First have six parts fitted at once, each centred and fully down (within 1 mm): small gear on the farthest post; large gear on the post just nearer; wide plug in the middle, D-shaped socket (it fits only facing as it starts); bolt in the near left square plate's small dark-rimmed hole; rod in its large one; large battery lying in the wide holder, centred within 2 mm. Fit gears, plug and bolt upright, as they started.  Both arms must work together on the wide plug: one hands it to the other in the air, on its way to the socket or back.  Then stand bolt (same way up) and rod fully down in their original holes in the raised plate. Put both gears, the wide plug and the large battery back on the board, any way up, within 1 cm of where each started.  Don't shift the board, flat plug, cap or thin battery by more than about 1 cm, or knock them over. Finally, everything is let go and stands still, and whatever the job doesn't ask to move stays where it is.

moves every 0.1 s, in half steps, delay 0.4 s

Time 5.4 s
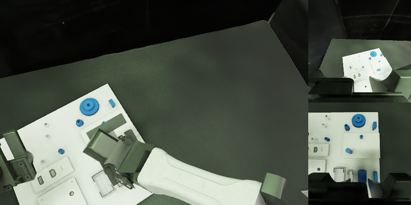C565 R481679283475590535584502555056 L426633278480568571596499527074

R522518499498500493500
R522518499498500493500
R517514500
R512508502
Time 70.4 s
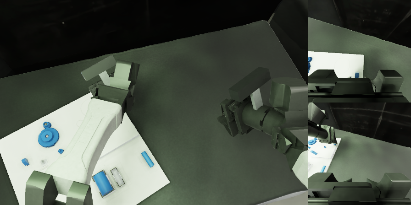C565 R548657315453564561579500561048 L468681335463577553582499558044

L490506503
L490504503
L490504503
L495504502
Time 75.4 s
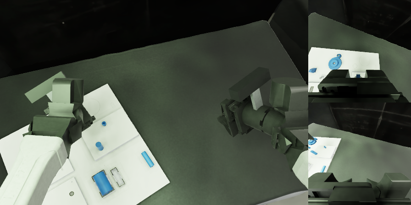C565 R548657315453564561579500561048 L448667312473580554581489557010

L457498419497506490491
L468496440498506493491
L473498439498508493491
L472502430496508492491
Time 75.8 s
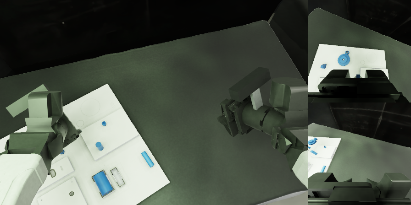C565 R548657315453564561579500561048 L441667303477583552581487557010

L461508418494506492491
L470504434496506494491
L484518450498508495491
L496532458498508495491
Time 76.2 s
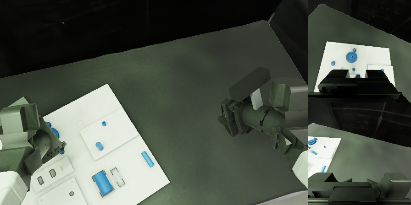C565 R548657315453564561579500561048 L435666294481584551581485556010

L495540460498506495491
L493532466
L493524472
L496516475
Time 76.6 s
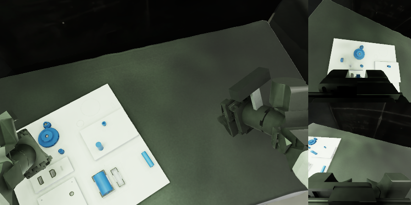C565 R548657315453564561579500561048 L429668286484586548581484556010

L499516480
L500516483
L501516485
L502520484
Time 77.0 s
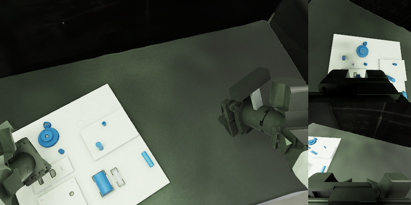C565 R548657315453564561579500561048 L427674283486587547582483555010

L502522484
L502520482
L502516482
L502514482
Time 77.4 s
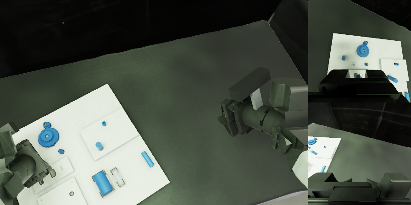C565 R548657315453564561579500561048 L427676283487586549582482554010

L500512483
L500512483
L502512484
L501508485
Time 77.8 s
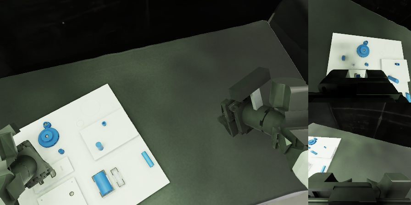C565 R548657315453564561579500561048 L427677283486586549582482554010

L500500494
L498494499
L499492502
L499492502
hold
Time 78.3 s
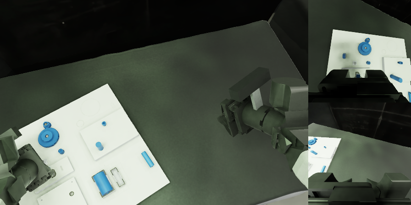C565 R548657315453564561579500561048 L427679280487587547582483554010

hold
hold
hold
L502504501
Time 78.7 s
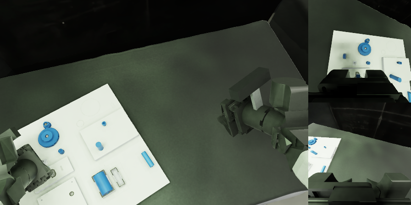C565 R548657315453564561579500561048 L427678281487587548582482554010

L502508501499500497491
L502512501
L503516499495500496491
L501520496492500497491
L502524494491500497491
L503530492491500497491
L503532492489500496491
L501532492488500498491
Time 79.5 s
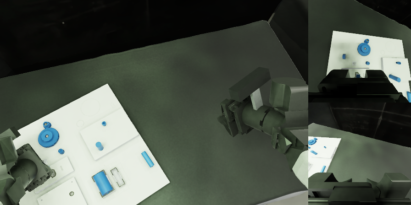C565 R548657315453564561579500561048 L427678281487586549582482554010

L498530493490500499491
L498526495492498499491
L495522496491498501491
L495522496491498501491
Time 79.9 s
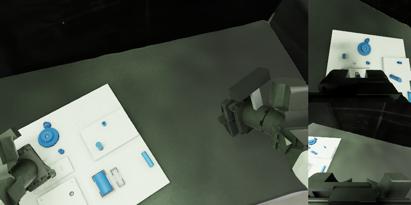C565 R548657315453564561579500561048 L428679281488587548582482554010

L495522496494498500491
L497520497494498500491
L495520496494498500491
L498516495494498500491
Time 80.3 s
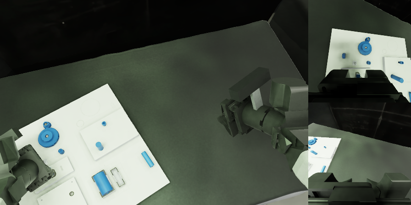C565 R548657315453564561579500561048 L428680280488588547582482554010

L497508497
L496502499
hold
hold
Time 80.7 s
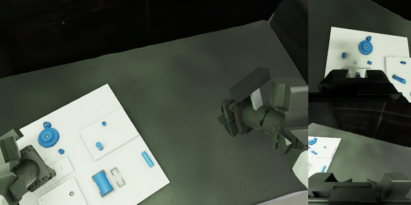C565 R548657315453564561579500561048 L428682280489588545582483554010

L498504499
L501506498498500499491
L498508499
L497508503
L494508504499498502491
L494508504
L495508502
L496504501
L496502501
L496500501
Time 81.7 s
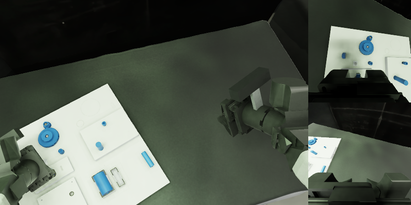C565 R548657315453564561579500561048 L427683280489589545582483555010

L496500501
L496500501
L496500501
L496500501
L496500501
L496500501
L496500501
L496500501
L496500501
L496500501
L496500501
L498500499506500513491
L503498499513502522491
L502502494515500529491
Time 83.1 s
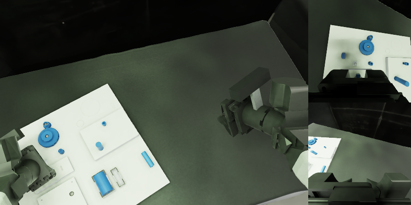C565 R548657315453564561579500561048 L427684281489589545582483555010

L501502492512500532491
L503502492510500531491
L503502492509500529491
L501502490505500521491
L501502490504500512491
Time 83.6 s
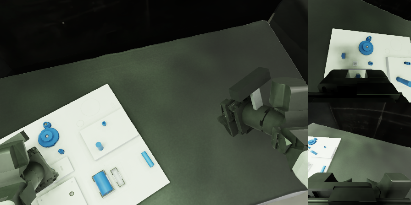C565 R548657315453564561579500561048 L428684280480585549583488554010

L505502493
L505502491
L505502491
L505502493
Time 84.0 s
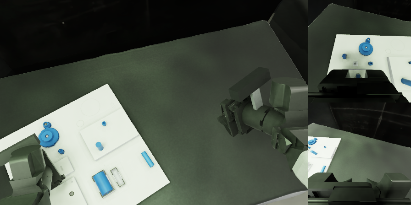C565 R548657315453564561579500561048 L428684280467578553584500554010

L505502493
L505502491
L505502493
L505502493
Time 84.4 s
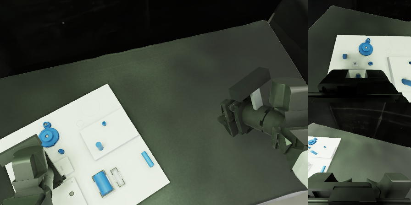C565 R548657315453564561579500561048 L428684280466578553584500554010

L505492493
L505482493
L505482493503502499514
L506482496503502499514
L506482496503502499513
L514482503505506493500
L514482503505506493500
L514482503505506493500
L513484505506506496500
L507484511508504496500
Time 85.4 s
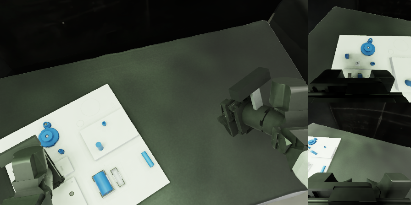C565 R548657315453564561579500561048 L426684279463578551583503556024

L503488516509502499500
L503476516513502498500
L502462518517502500500
L502448518521502501500
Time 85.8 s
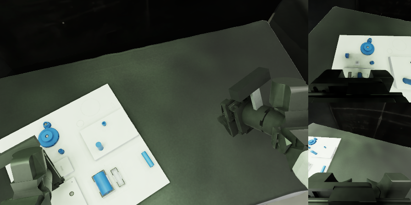C565 R548657315453564561579500561048 L427683279464578552583502555023

L503444516521502501500
L515438522511508500500
L527430531499516496500
L544434554493526495512
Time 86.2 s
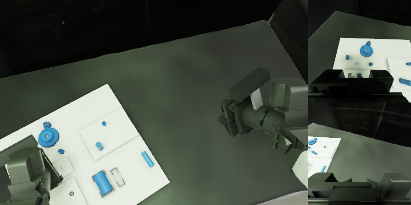C565 R548657315453564561579500561048 L427679280463575555583500555023

L562442575494536494512
L559476561492532493505
L563506554484534492500
L569516557477536492500
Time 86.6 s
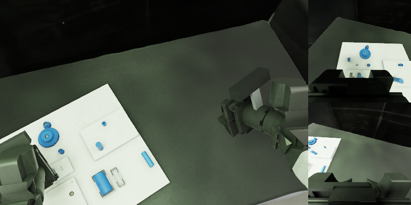C565 R548657315453564561579500561048 L427669281464574557584500554027

L558512552486530493500
L563508556488532492500
L567506556482536491500
L579508571477542492500
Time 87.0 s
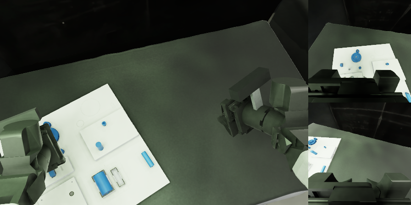C565 R548657315453564561579500561048 L434663290473578556591502542035

L586512575478544490500
L565512555486534491500
L564522553486532491500
L565528549482534491500
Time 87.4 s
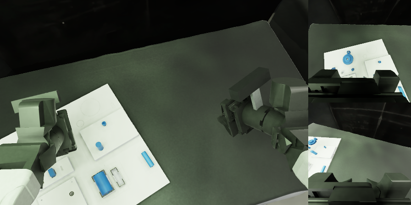C565 R548657315453564561579500561048 L442663298482584551596504528035

L561530549486530493500
L557544537488526492500
L547548529488522492500
L541550527490520492500
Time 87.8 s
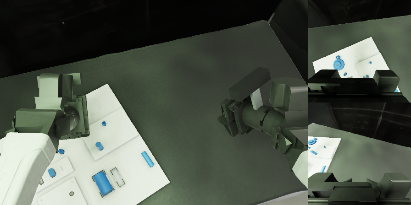C565 R548657315453564561579500561048 L450663306491589544599504512035

L541550523490518492500
L538546518492516493500
L535536515494514494500
L532534511494512494500
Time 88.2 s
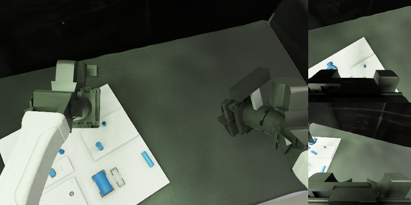C565 R548657315453564561579500561048 L455667312497592539600503500035

L531534513494510494500
L529536513494510494500
L530538511493510495500
L531538509493510495500
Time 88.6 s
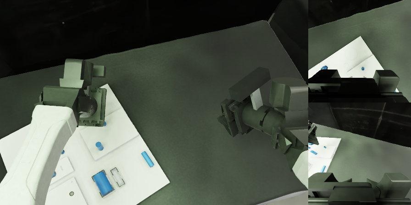C565 R548657315453564561579500561048 L457671314500593537600502496035

L529532508494508494500
L526526505494508494500
L524522504496506494500
L523522506496506494500
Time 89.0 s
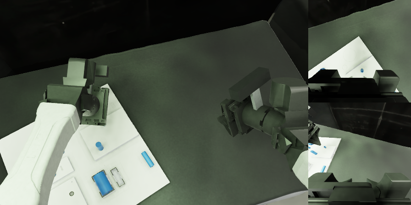C565 R548657315453564561579500561048 L458673315500593536600502493035

L522524504496506494500
L522524504496506494500
L519522500496504494500
L514512503
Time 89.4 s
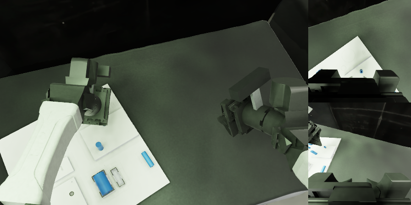C565 R548657315453564561579500561048 L459674315501594535600502492035

L507502505
L502498505
L501498504
hold
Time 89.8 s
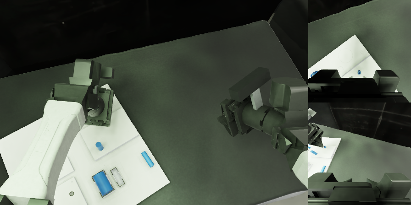C565 R548657315453564561579500561048 L461677315504594533600500490035

hold
L499508504
L497516503
L497522501
L495528496
L495528490495498502500
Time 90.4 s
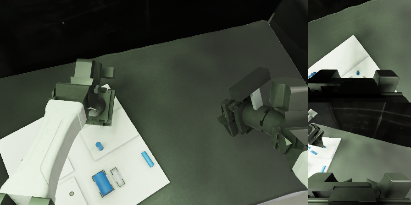C565 R548657315453564561579500561048 L462677316505594533599499490035

L494530487495498502500
L495534485493498502500
L494540481490498503500
L494538476490498503500
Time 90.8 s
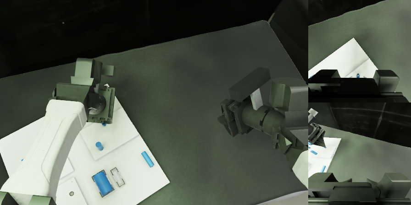C565 R548657315453564561579500561048 L462677318505593536599499490035

L494536476490498503500
L494530476489498502500
L495526479490498503500
L495524479490498503500
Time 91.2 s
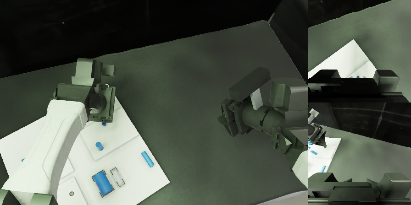C565 R548657315453564561579500561048 L462678320505592538599499490035

L495522479490498503500
L494520481492498504500
L495516483493500502500
L497510490
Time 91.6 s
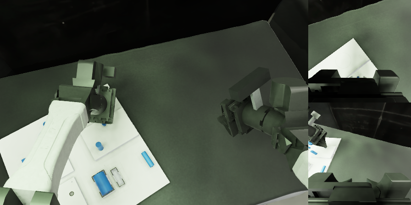C565 R548657315453564561579500561048 L462680319505593537599499490035

L497502497
hold
hold
hold
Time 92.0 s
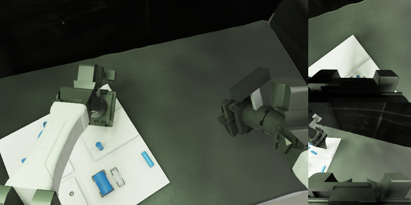C565 R548657315453564561579500561048 L462682317505594534599499490035

L497498501502500501464
L497498501502500501464
L498500499502500501480
L498498499502500501491
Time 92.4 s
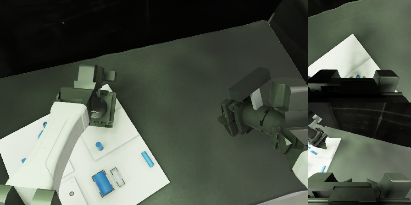C565 R548657315453564561579500561048 L462683317505594533599499490035

L498498499500500500491
L500498500500500500491
L500492500
L502486501503500499491
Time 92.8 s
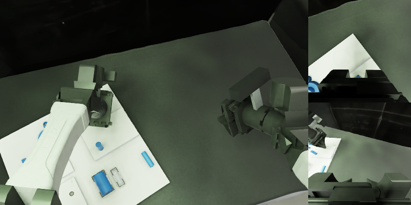C565 R548657315453564561579500561048 L462683316504594533599499490010

L501476503504500499491
L501466503507500498491
L501452503509500499491
L501440503511500498491
L501424504516500497491
L502410507520500499491
L502402507522500497491
L501402509522500497491
L492400487520498499491
L483396464518496498491
L474414442517492500491
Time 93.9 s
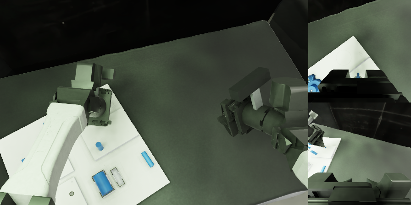C565 R548657315453564561579500561048 L462676317505592538599499490010

L470434430518490498491
L462454427517488500491
L466466447513488498491
L468470448515488499491
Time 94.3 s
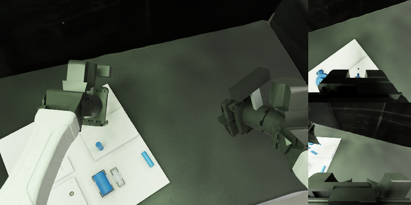C565 R548657315453564561579500561048 L461668313505590542599499490010

L469468444518488498491
L464468428517486500491
L469464451517488500491
L471466451517488500491
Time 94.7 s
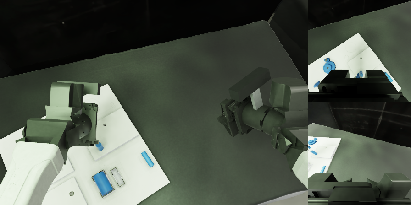C565 R548657315453564561579500561048 L457665300503588547600500493010

L469472444517488500491
L464474430517486500491
L471470451517488500491
L470478453517490500491
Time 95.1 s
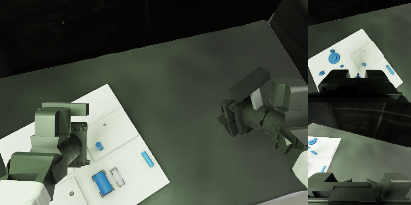C565 R548657315453564561579500561048 L453664289501586551600500497010

L470490447515490499491
L465500430513488498491
L478492456513492498491
L488506481513496498491
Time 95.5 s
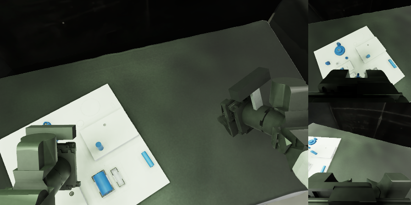C565 R548657315453564561579500561048 L449663278498583555600501502010

L494522498511500498491
L496534492
L496528492
L498516499507502498491
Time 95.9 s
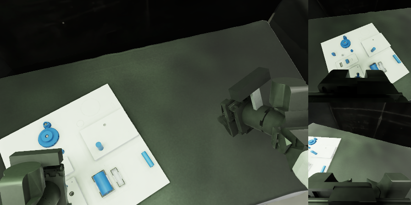C565 R548657315453564561579500561048 L444665268494581559600501509010

L499506504507502498491
L501504504505502498491
L499502508507502498491
L499504508505502498491
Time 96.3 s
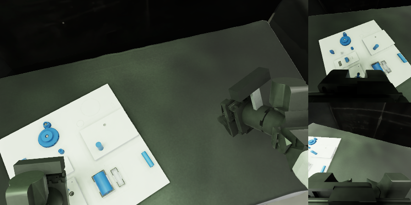C565 R548657315453564561579500561048 L443673266493580559600501510010

L500506506
L500508506
L500506506
L501502504
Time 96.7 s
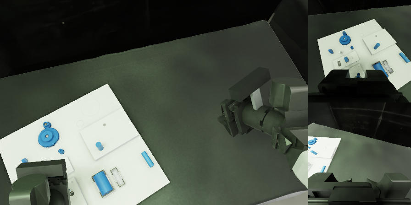C565 R548657315453564561579500561048 L443675266493579561600501510010

L501496504
L500492506
L499492508
L499490508
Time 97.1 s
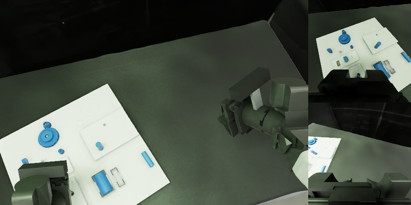C565 R548657315453564561579500561048 L443678266493579560600501510010

L501490509
L502492507
L502492507
L502492507
L500492506
